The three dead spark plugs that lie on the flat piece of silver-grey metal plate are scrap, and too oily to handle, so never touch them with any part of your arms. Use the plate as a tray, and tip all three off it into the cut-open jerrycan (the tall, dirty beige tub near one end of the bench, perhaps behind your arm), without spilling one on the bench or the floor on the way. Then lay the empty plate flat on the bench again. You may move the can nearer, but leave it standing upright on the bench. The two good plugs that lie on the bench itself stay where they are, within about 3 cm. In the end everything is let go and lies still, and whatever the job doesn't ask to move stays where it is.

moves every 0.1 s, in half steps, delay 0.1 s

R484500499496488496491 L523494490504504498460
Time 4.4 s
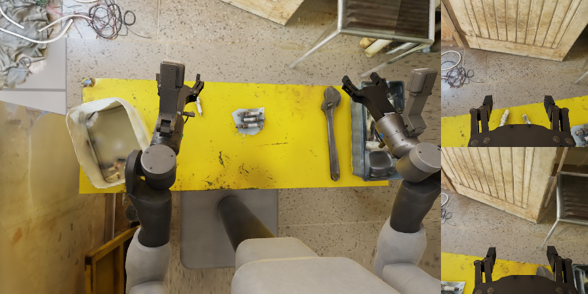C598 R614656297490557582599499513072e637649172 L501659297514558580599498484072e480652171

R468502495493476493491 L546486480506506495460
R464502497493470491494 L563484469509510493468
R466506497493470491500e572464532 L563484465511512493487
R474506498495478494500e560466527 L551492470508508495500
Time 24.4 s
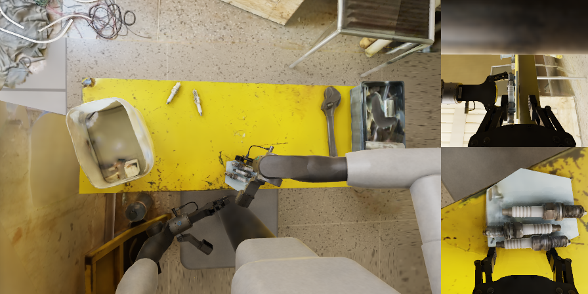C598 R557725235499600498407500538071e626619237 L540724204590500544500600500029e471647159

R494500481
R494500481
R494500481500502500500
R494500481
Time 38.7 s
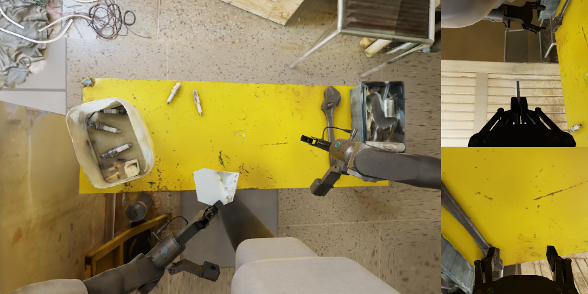C598 R603694254505598517403500526072e665586226 L527667216576502565500600496004e430602185

L524568482504506500497e524566498
L511542487
L509544491
L511560491502502500497
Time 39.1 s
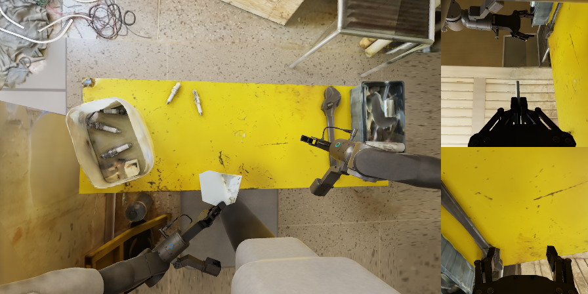C598 R603694254505598517403500526072e665586226 L530678213577501563500600498004e434613185

L513572487504504502497
L507546493
L504546494e520532482
L504560494e528544476
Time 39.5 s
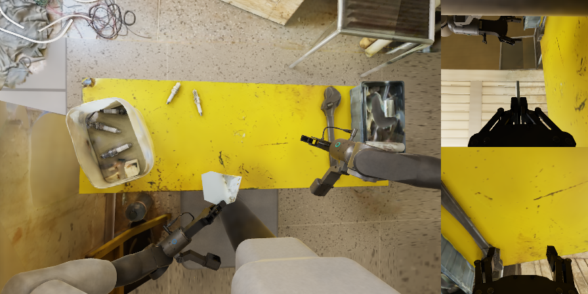C598 R603694254505598517403500526072e665586226 L532689211578501562500600499004e439622185

L505574490500502500497
L502546494
L502546498
L502562498e538542475
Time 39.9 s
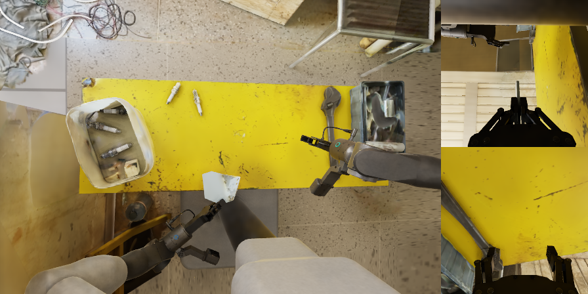C598 R603694254505598517403500526072e665586226 L533700210579500561500600499004e445630182

L502572496e547548468
L498548498
L498540498
L500542500
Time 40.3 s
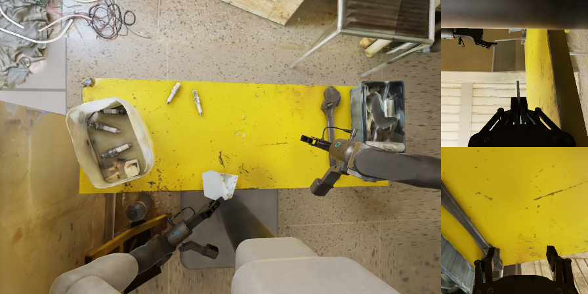C598 R603694254505598517403500526072e665586226 L534711209579500561500600499004e452637178

L500542502
L498534502e530522476
L498528500e526518474
L496526502
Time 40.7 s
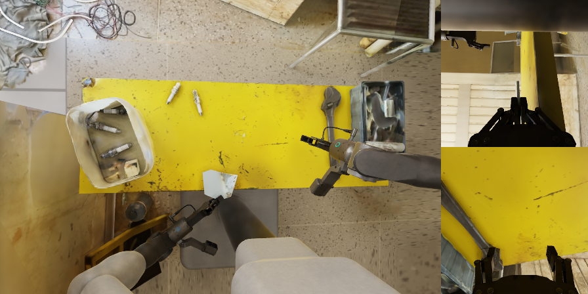C598 R603694254505598517403500526072e665586226 L534718209580500561500600499004e458642176

L498520502
L498516502
L498510502
L500510500
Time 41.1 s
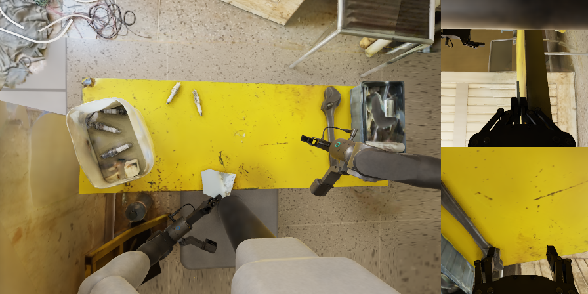C598 R603694254505598517403500526072e665586226 L534722209579500561500600499004e462644174

L500512500e518508471
L496514502
L492512505
L498504502
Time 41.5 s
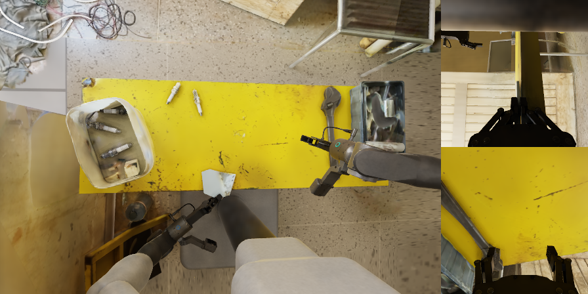C598 R603694254505598517403500526072e665586226 L534724209579500561500600499004e464645171

hold
hold
L498500500502500500514
L498500500502500500510
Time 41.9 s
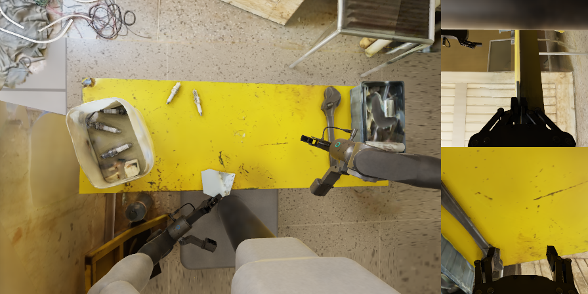C598 R603694254505598517403500526072e665586226 L534724209579500561500600500004e465646170

L496502504500498500507
hold
hold
hold
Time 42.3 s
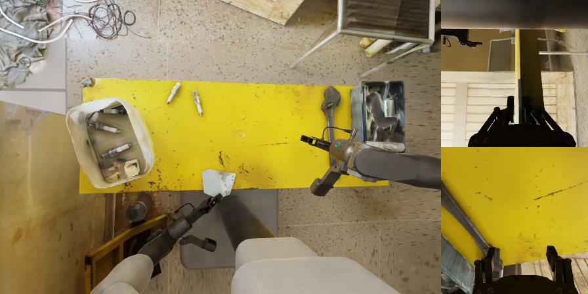C598 R603694254505598517403500526072e665586226 L534724209579500561500600500013e465646169

L503500486
L504500470
L505502464498498504500
L501502466496498506500
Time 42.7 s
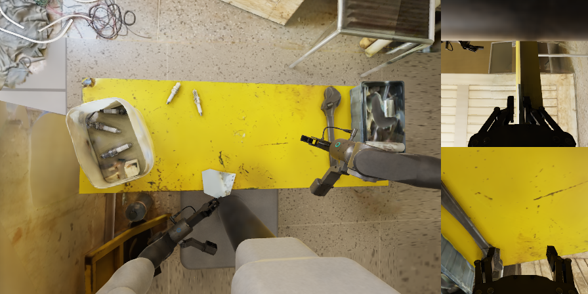C598 R603694254505598517403500526072e665586226 L535724205579500561500600500013e465645166

L502492480491500509494
L499486494487500515494
L497484510493500507490
L496490520498500500495
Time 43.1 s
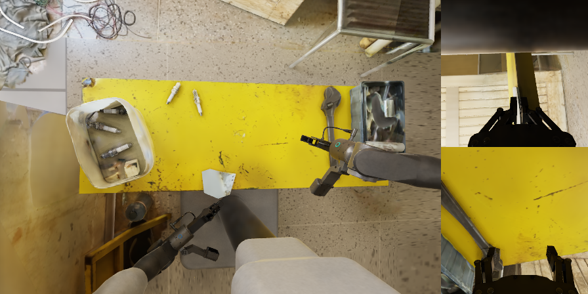C598 R603694254505598517403500526072e665586226 L535723202578510561492599494003e458640163

L495498532
L493500538
L493500538
L493500536
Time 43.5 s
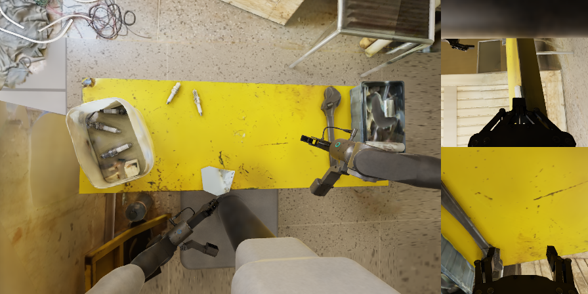C598 R603694254505598517403500526072e665586226 L534722208578511561492599493000e456639165

L494498528
L496498522
L497494508
L498490500
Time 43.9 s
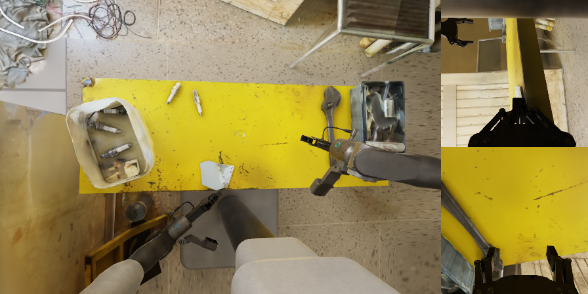C598 R603694254505598517403500526072e665586226 L534722212578511561492599493000e455639167

L487468493502500500520e471474482
L475448488500500500520e454456478
L471426486500500502535
L477408484500500502523
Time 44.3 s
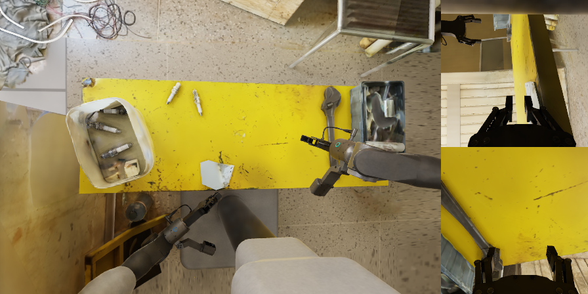C598 R603694254505598517403500526072e665586226 L531714210578511561492599493021e450634164

L489440491500500498513
L496480496
hold
hold
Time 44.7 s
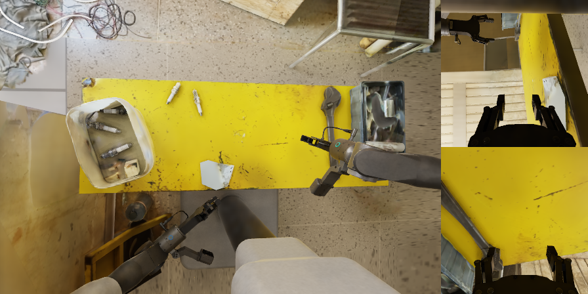C598 R603694254505598517403500526072e665586226 L529705209579510561492599493039e442626164

hold
hold
hold
hold
hold
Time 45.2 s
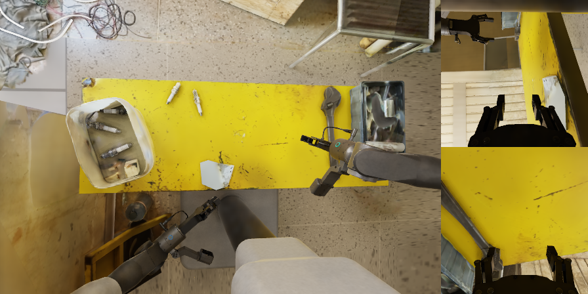C598 R603694254505598517403500526072e665586226 L528705209578510561492599493039e442625164

hold
hold
hold
hold
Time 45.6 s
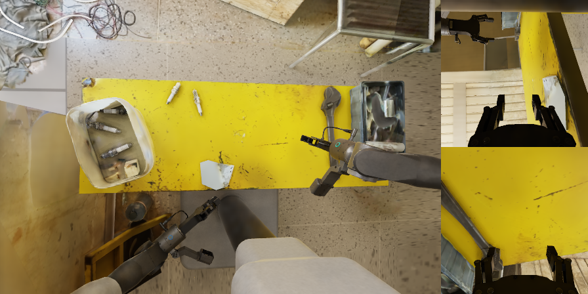C598 R603694254505598517403500526072e665586226 L528705209578510561492599493039e442625164

hold
hold
hold
hold
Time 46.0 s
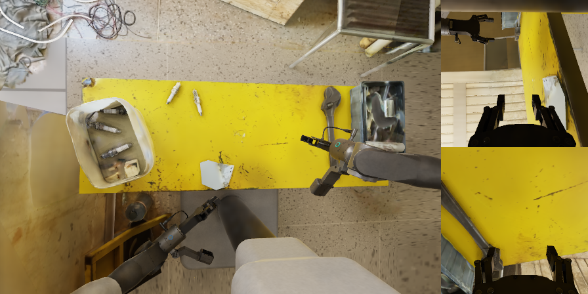C598 R603694254505598517403500526072e665586226 L528705209578510561492599493039e442625164

done
